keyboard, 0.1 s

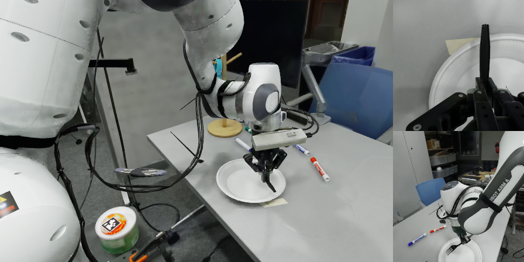R 182 521 615, 5 99 -14, -99 3 -12, 9. Camera 582, -3 49 87, 100 6 0

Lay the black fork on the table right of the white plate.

> x9
